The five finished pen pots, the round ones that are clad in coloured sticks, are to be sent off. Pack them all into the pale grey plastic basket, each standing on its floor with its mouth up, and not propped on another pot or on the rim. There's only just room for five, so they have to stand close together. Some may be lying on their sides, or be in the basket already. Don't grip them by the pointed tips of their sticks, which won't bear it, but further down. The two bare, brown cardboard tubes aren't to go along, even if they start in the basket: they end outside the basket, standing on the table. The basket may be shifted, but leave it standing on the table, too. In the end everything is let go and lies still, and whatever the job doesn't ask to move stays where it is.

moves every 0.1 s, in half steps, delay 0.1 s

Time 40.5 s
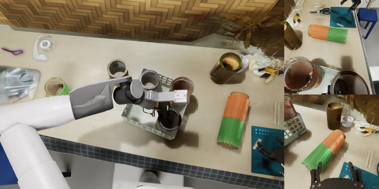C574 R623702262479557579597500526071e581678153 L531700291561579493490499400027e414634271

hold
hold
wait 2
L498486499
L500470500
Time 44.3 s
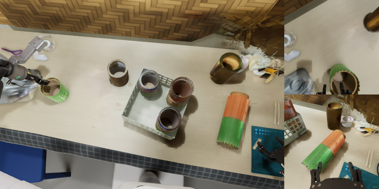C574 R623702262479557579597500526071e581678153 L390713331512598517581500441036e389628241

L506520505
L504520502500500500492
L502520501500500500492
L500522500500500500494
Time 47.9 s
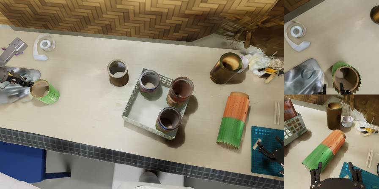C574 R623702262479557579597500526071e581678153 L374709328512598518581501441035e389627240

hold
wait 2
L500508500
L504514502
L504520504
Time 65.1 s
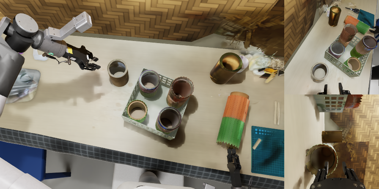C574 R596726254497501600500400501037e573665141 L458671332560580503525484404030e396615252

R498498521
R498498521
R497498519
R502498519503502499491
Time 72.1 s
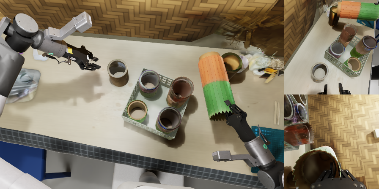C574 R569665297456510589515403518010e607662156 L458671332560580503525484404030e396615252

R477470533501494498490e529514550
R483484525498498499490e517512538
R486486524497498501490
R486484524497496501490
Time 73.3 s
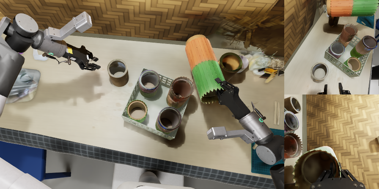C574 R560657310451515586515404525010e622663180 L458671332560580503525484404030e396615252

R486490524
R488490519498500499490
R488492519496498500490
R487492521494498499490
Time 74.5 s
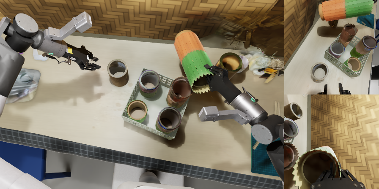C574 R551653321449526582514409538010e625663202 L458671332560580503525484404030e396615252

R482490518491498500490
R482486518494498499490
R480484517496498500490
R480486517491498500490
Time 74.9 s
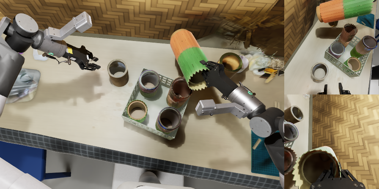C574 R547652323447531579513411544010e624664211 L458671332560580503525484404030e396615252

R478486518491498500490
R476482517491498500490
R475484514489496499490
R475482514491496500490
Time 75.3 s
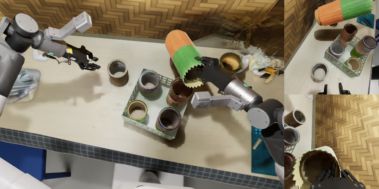C574 R542650326446538575512415552010e622664220 L458671332560580503525484404030e396615252

R483484512
R482488509494498499490
R479490507487498498490
R473482509487498498490
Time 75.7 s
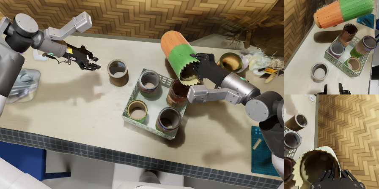C574 R538649327445544571511419558010e619663228 L458671332560580503525484404030e396615252

R478482509492498498490
R479484507492498498490
R478486504487498498490
R473482504486498497490
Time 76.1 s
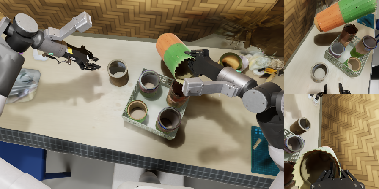C574 R533646328444550566509424565010e616659236 L458671332560580503525484404030e396615252

R478482504489498499490
R478482504489498499490e498456535
R477484502486500497490e500446536
R480480504487500496490
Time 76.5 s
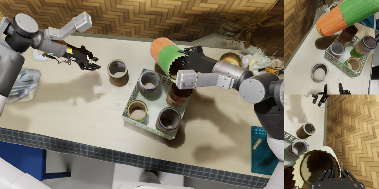C574 R528644328444557560508431572010e614653244 L458671332560580503525484404030e396615252

R481482502488498496490
R474480498481500497490
R466476492475500496490e484422546
R461468489473500495490e481406546
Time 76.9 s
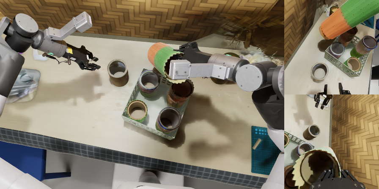C574 R522641326444566550506443582010e610643252 L458671332560580503525484404030e396615252

R473466495473504491490
R473470491473504491490
R475474487472506493490
R480478486472508493490e482402513
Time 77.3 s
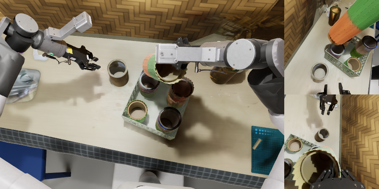C574 R516637323449578536506462592010e605627259 L458671332560580503525484404030e396615252

R490478488473510491490
R497482496480510490490
R499486497486508493490
R502492496488508496490
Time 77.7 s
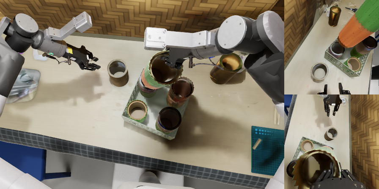C574 R514634320455586525509477597010e602612260 L458671332560580503525484404030e396615252

R503494495488508496490
R500496496490504497490e492462494
R502496496491506496490
R507496499489510495490
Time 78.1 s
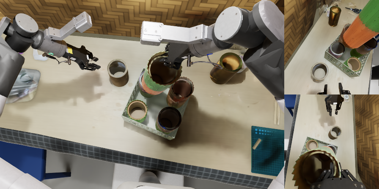C574 R514634319457588521513484598010e600605260 L458671332560580503525484404030e396615252

R504496493485510495490
R503496495487508496490
R505496498488508496490
R508500497488510496490
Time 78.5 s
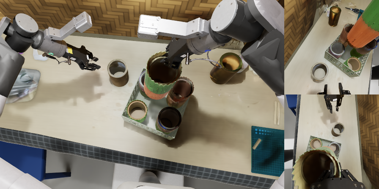C574 R515634317461591514518493598010e597599259 L458671332560580503525484404030e396615252

R509500496489510495490
R507500495487510496490
R505498498493506496490
R505496503
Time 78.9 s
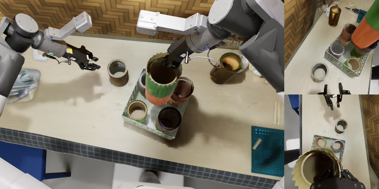C574 R516634316464593509524500597010e595594257 L458671332560580503525484404030e396615252

R502496501
hold
hold
hold
R502502501
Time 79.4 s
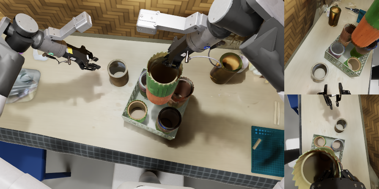C574 R516634316464593509524499597010e595593257 L458671332560580503525484404030e396615252

R501506503
R501510503
R502510501e500486491
R500510500e502480487
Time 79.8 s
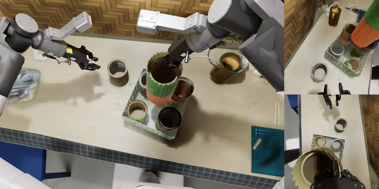C574 R515636316463593508523500597010e595593257 L458671332560580503525484404030e396615252

R505508503
R504508502
R502508501
R502508501e498482490
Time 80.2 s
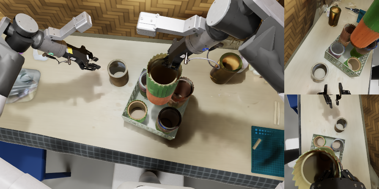C574 R516637317464593510524499597010e595590256 L458671332560580503525484404030e396615252

R500508500e496476485
R506506505
R504508502
R500510500
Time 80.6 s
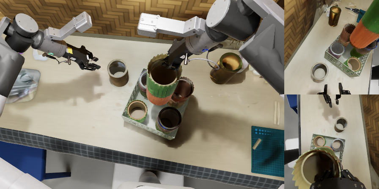C574 R516639317464593510524499597010e595588254 L458671332560580503525484404030e396615252

R500510500e495480488
R500508500e494474486
R507506504
R502504501
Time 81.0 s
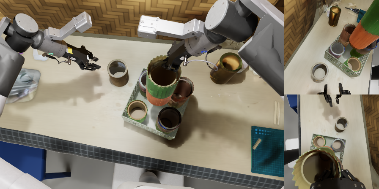C574 R516640317464593509524499597010e594586253 L458671332560580503525484404030e396615252

R500506500
R500508500e494484490
R498510499e494482490
R504508502
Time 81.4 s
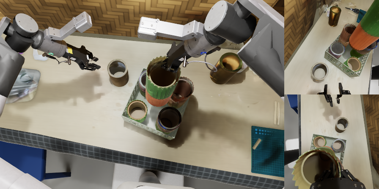C574 R516642317464593509524500597010e594585252 L458671332560580503525484404030e396615252

R500508500
R499508497
R499510497
R498508499e495488493
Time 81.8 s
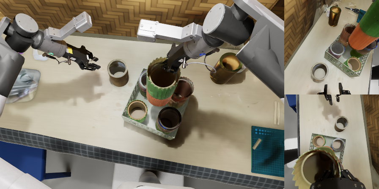C574 R516643316464593510524499597010e594583251 L458671332560580503525484404030e396615252

R498508499e493486492
R504508502
R501508498
R499508497
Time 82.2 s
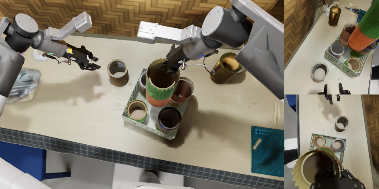C574 R516645316464593509524499597010e593582251 L458671332560580503525484404030e396615252

R498508499
R498506499
R498506499e496492496
R497508496e494490495
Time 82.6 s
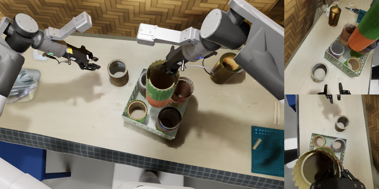C574 R515646316464593509524500597010e593582251 L458671332560580503525484404030e396615252

R501508498
R499508497
R498508499
R496508498
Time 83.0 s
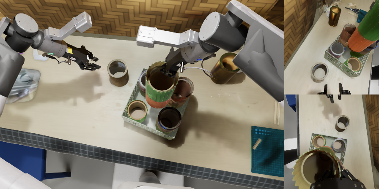C574 R515648315464593510524499597010e593582250 L458671332560580503525484404030e396615252

R497508496
R497508496
R497508496
R497508496e496492496
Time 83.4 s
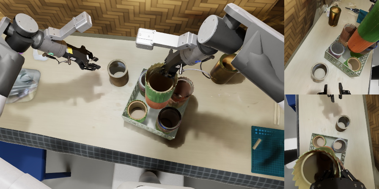C574 R515650315464593510524499597010e593582250 L458671332560580503525484404030e396615252

R497508496e496492496
R500508500
R498506499
R497508496
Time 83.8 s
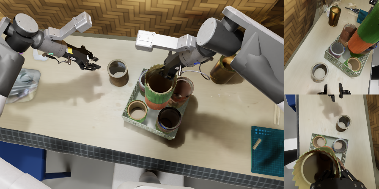C574 R514651314464593510524499597010e593581250 L458671332560580503525484404030e396615252

R497510496
R499508497
R500506500
R500506500
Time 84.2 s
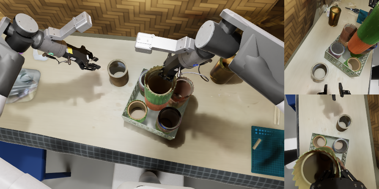C574 R514652314465593509524499597010e593582250 L458671332560580503525484404030e396615252

R500508500
R500510500
R500510500e496496498
R500510500e496496498
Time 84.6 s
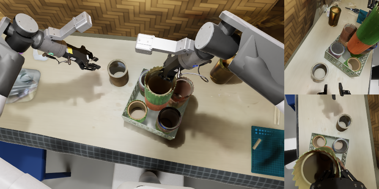C574 R514654314464593509524500597010e593582251 L458671332560580503525484404030e396615252

R502508501
R500508500
R500508500
R502510501
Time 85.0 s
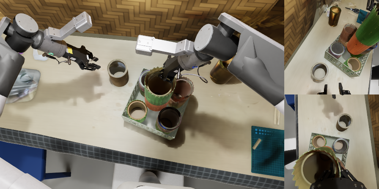C574 R514656314464593509524499597010e593582251 L458671332560580503525484404030e396615252

R502510501
R502510501
R502506501
R504506502
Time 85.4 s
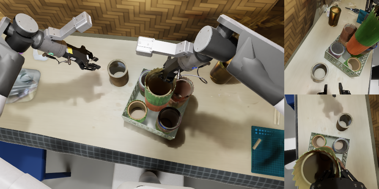C574 R515657314464593509524499597010e593583251 L458671332560580503525484404030e396615252

R504506502
R505508503
R505508503
R507508504
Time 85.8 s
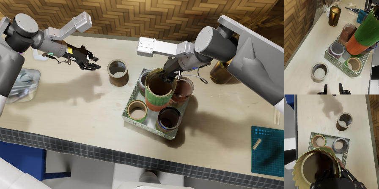C574 R515658314464593509524499597010e594583251 L458671332560580503525484404030e396615252

R507508504
R505508503
R505508503
R505508503
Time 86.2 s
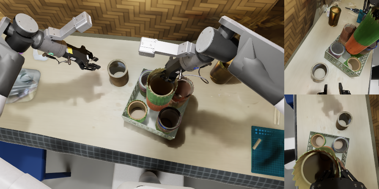C574 R516659315464593509524499597010e594584251 L458671332560580503525484404030e396615252

R507508504
R507508504
R505508503
R505508503
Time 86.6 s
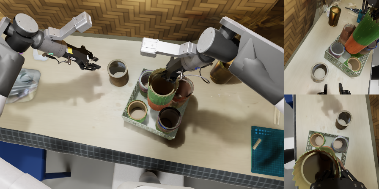C574 R518661315464593509524499597010e595584251 L458671332560580503525484404030e396615252

R504508502
R502510501
R500510500
R500510500
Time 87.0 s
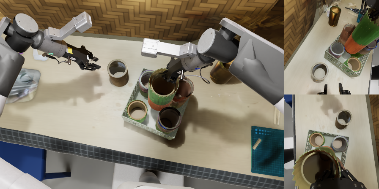C574 R518662316464593509524499597010e595585252 L458671332560580503525484404030e396615252

R502510501
R502510501
R500510500
R500510500
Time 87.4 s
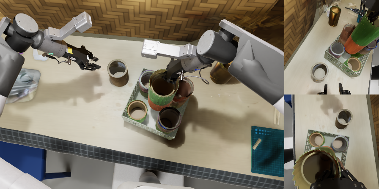C574 R518664316464593510524499597010e595586252 L458671332560580503525484404030e396615252

R500510500
R500510500
R500510500
R500510500
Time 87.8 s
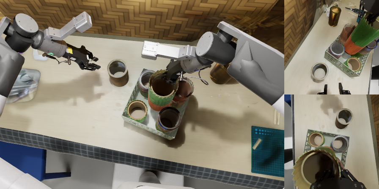C574 R518665316464593509524499597010e595586252 L458671332560580503525484404030e396615252

R500510500
R500510500
R500510500
R500510500
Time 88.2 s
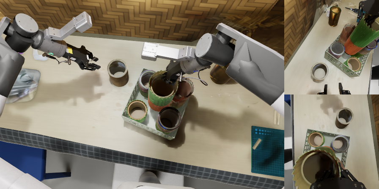C574 R518667316464593510524499597010e596587253 L458671332560580503525484404030e396615252

R500510500
R500510500
R500510500
R500510500
